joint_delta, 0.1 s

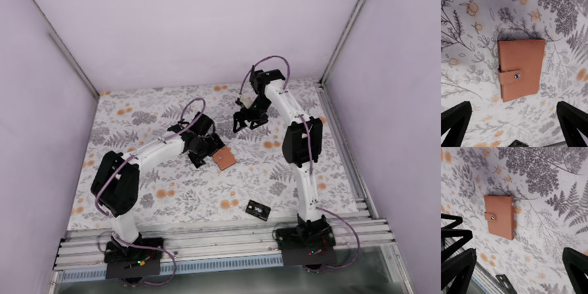R joints 14 135 130 -90 -27 -14, 409 -126 124, -16 43 -89, 41 -79 -45, 92. L joints -39 109 80 -39 11 -68, 323 8 81, 17 -38 -91, 43 -80 41, 93. Camera -119 -12 912, 50 -1 -87, -7 -100 -2

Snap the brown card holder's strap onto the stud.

R493508522459552487501 L541386451412503552499
